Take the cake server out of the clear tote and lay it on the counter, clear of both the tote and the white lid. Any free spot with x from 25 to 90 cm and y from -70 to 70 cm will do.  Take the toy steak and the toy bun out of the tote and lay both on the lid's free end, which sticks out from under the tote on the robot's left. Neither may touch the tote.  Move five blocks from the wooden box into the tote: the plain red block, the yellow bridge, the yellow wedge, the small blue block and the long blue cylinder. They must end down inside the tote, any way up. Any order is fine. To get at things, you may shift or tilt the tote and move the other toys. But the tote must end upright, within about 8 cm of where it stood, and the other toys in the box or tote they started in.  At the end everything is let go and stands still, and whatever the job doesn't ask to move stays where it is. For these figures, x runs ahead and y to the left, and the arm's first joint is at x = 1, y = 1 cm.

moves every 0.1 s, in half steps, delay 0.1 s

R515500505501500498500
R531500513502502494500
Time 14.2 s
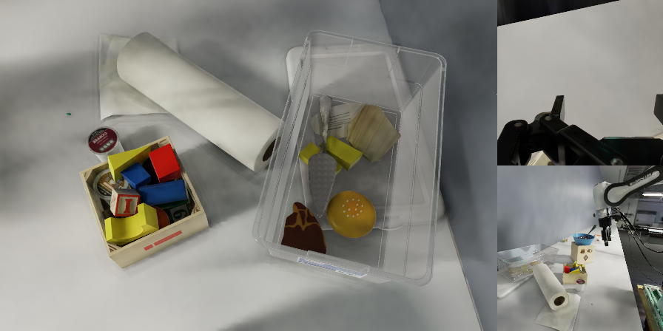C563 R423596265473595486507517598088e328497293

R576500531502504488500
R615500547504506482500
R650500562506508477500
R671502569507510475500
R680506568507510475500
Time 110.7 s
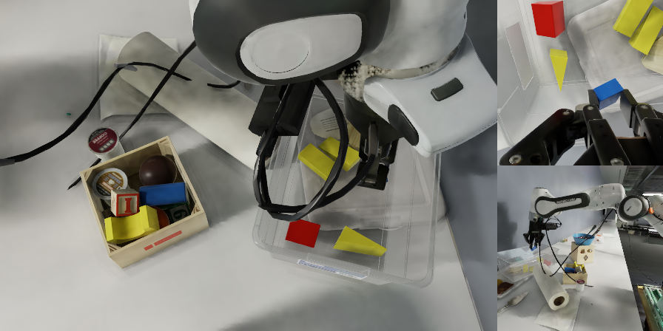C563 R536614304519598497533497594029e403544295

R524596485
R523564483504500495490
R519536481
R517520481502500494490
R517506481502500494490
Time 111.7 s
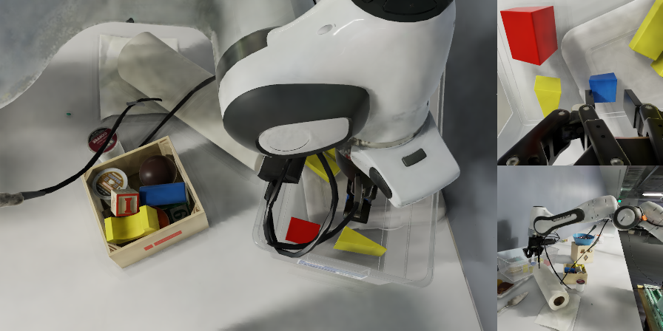C563 R538634305517598498533496594037e407553295

R514496484
R510498491
R505500498
R503500503
R501500504
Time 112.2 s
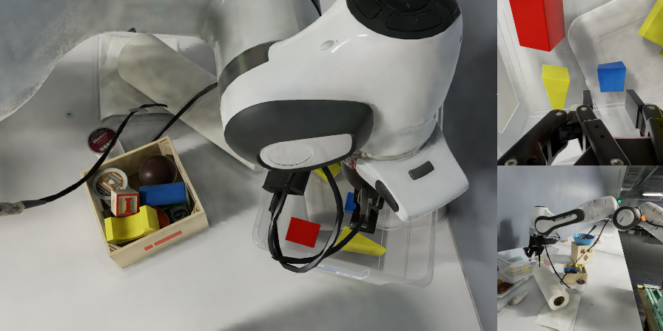C563 R540634302519598499533494594039e407554294

hold
hold
hold
hold
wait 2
R499484497
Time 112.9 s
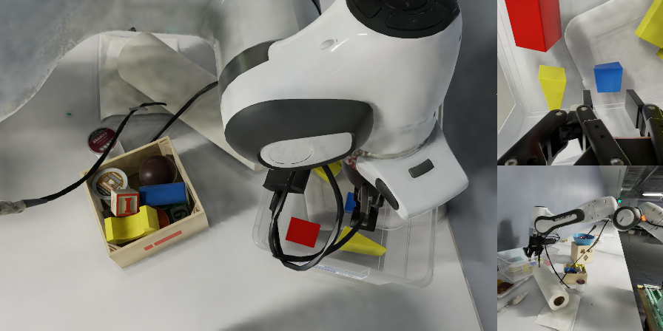C563 R540634303520598500532494594039e408554294

R498466499
R498422499
R494382500
R478362501
R466358501
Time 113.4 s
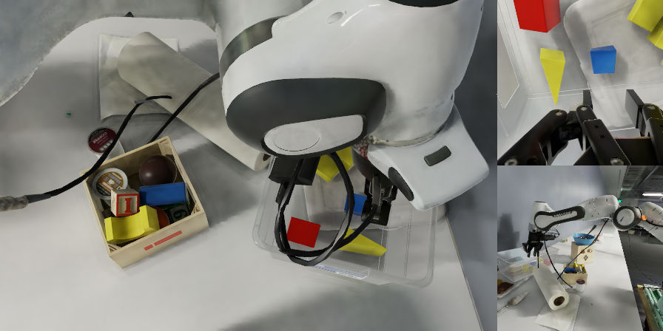C563 R542624302522598499533493594039e407553294

R439390499499490508517
R416424498500482513517
R393462496501478515514
R376486492502476518506
R361496491502474518500
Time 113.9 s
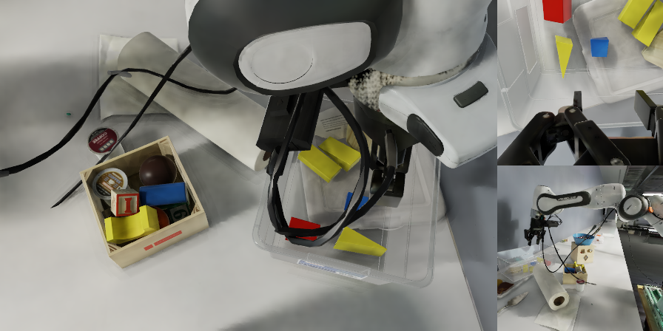C563 R536607301521598500525495597056e402541293

R350500491503472516500
R336500490503470516500
R322498488503468516500
R308496485503466516500
R298496483503466516500
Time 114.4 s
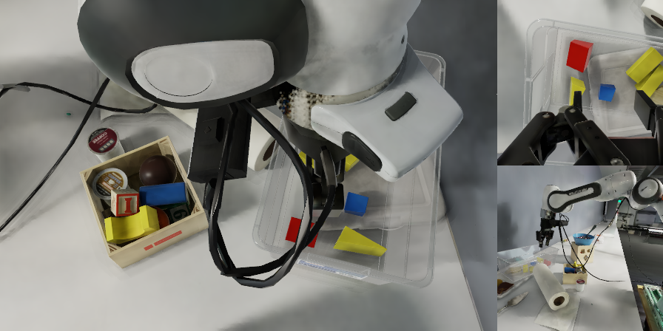C563 R517607299512599503506496600056e390524289

R288498480504466514500
R282498480502468513500
R285500479502468511500
R289502478502470511500
R326524483502478507500
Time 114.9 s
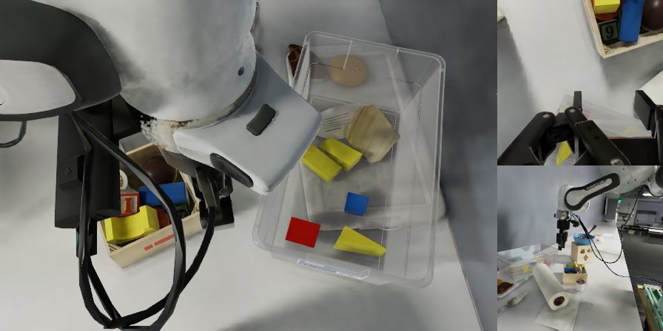C563 R487607296501600506482495598056e371509289

R362546487503486503500
R406556494502494501500
R439556498
R460536499
R473516499
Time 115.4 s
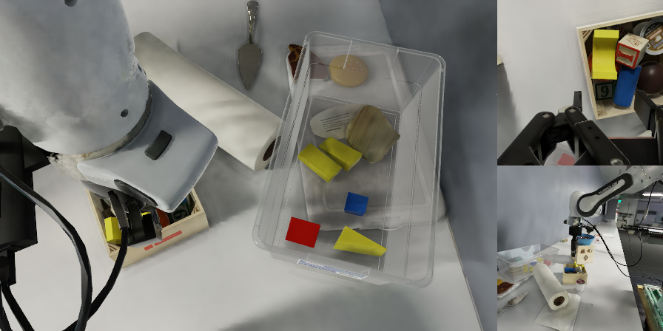C563 R469615295497600505473494596056e360503291

R480504497
R482498498
R482498498
R482498498
R482496498
R486494497
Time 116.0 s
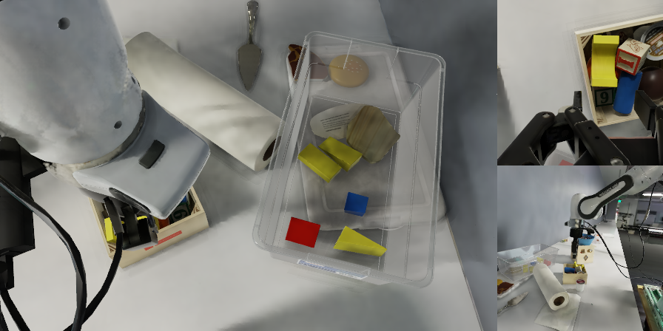C563 R468616295497600506474494596056e359503291

R490494499
R496496501
hold
hold
R504504501
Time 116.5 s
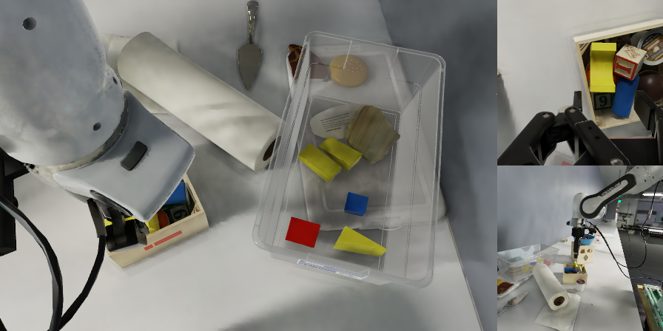C563 R466615294498600506474494596056e357502292

R504504501
R504504501
R504502501
R504502501
R504502501
R504502501
R504502501
R504502501
R504502501
R504502499
R504500499
R504500499
R504498499
R504498499
hold
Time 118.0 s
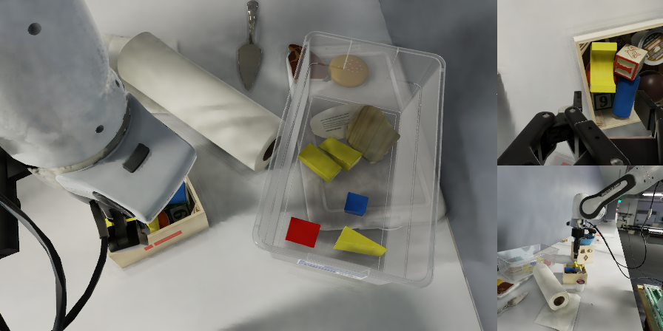C563 R466616294498600506474493596056e357502291

hold
hold
hold
hold
R496510501502500501488
R496522501504502501488
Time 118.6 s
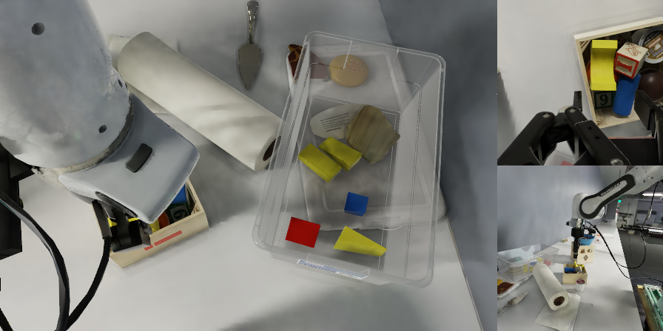C563 R466616294498600507474493596054e358502291

R495534502504502501491
R496544501
R496548501
R495550502
R493546502
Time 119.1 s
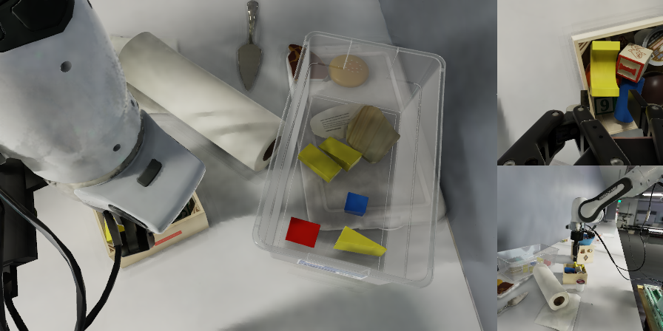C563 R467622295497600508475491596043e361503290

R493540502
R491526501
R491516501
R492506499
R492502499
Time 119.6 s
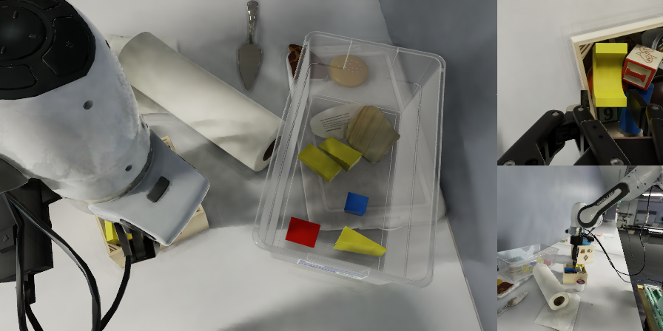C563 R467627295497600509475490596043e364504289

R492502499499500497460
R492502499499500497460
R490502499498500499460
R490498499500500500469
R490498499500500500471
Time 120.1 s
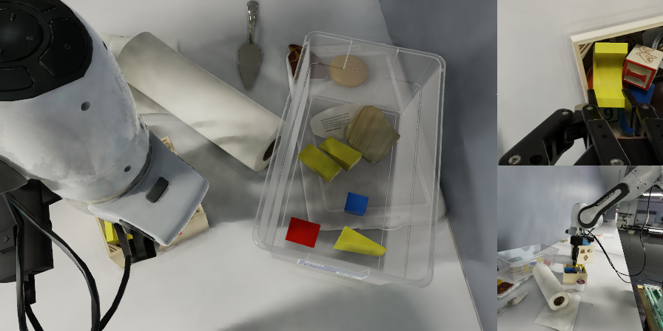C563 R467628295498600509475491596030e363504289

R490498499500500500471
R494484500500502500471
R499468497
R503440499
R503414499
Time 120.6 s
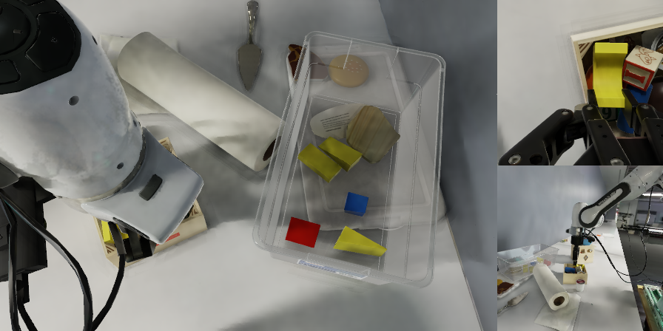C563 R466626295498600508475491596030e362504290

R503410499
R504414499
R504440501
R504466501
R504484501
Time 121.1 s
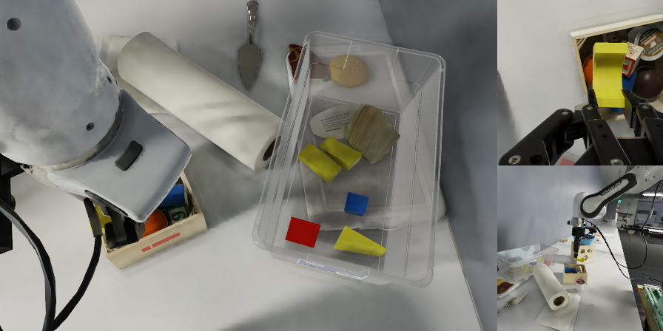C563 R466614295500600508476493597030e356501292

R506492500502500505490
R506492500502500505490
R508492501
R510494501
R509500503
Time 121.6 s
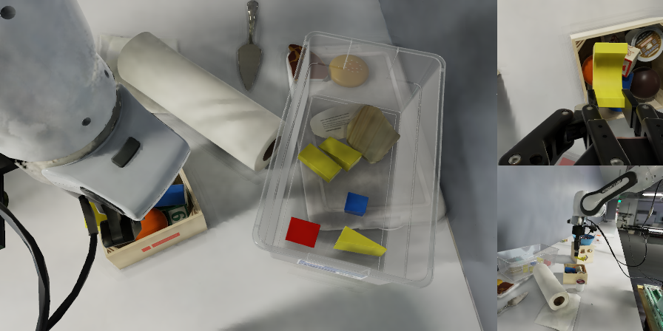C563 R465612295498600508476492597030e355501292

R508504503
R506506502
R502504501
hold
hold
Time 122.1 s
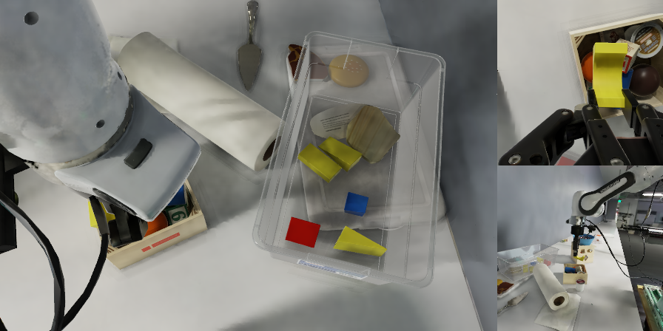C563 R467613295497600509476491597030e357502291

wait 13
R496502499
R496502499
R510492501500504500490
R524482504498508499490
R562460511496520499490
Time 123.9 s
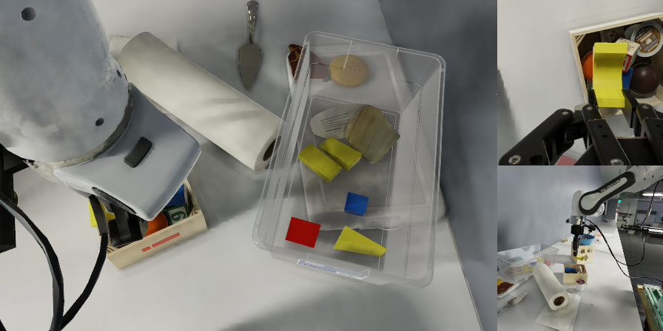C563 R467612295498600509476491597030e357502291

R596440517496530501490
R626436522494536500490
R647446523494540500490
R658470522496538501490
R660488521495536502490
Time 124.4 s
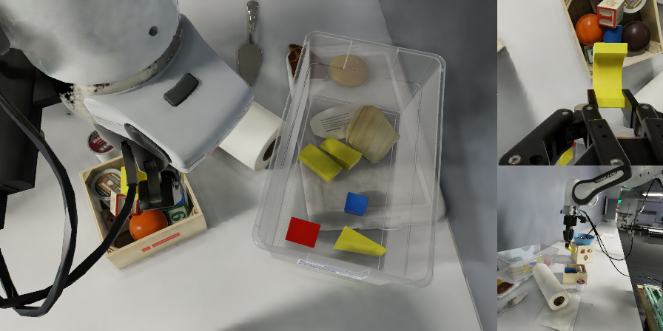C563 R481599299502600506491494599030e363504291

R659504518497534501490
R657512518497532501490
R649516517496532499490
R641516514496530499490
R631518515496528499490
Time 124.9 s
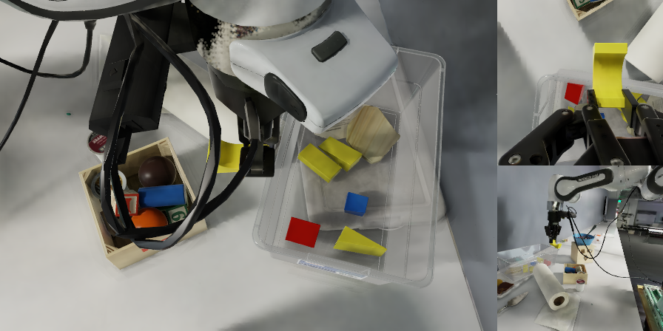C563 R504596303504600503508496600030e382516291

R621520513496526499490
R613538510497526497490
R605554508499524497490
R584604502498520499490
R565644498499514502490
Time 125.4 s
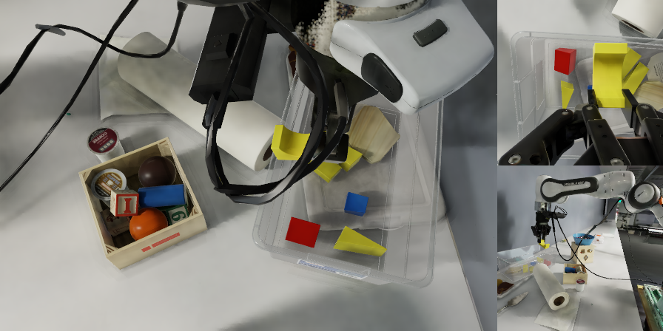C563 R520599306505600502519497598030e396532294

R545662493499512504490
R537658492497510503490
R532626492498508499490
R529596496499508497490
R525566494497508497490
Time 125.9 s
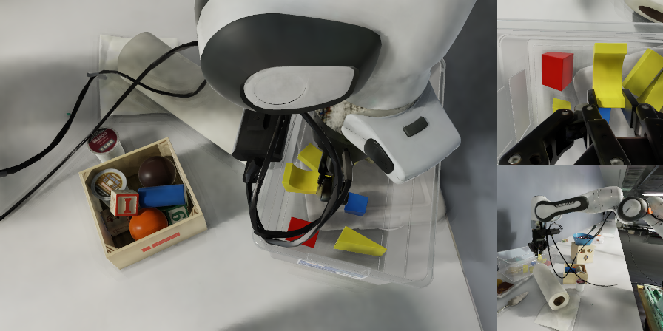C563 R524624307500600502522498598030e404545294

R524548494497508497490
R524534494498508495490
R524526494498508495490
R522522493498508495514
R520520492498508495510
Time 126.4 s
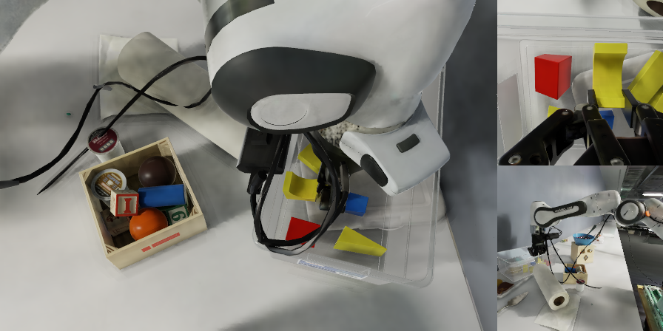C563 R524630307500600501522499598030e405548295

R520520492498508495510
R520520492498508495509
R517520493499506497500
R512516496
R509508499
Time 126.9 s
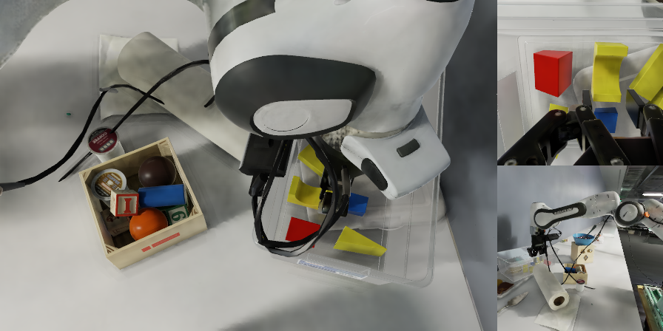C563 R526631306501600500524499597040e406549295

R504502499
R501496503
R499494502
R497496501
R496498501
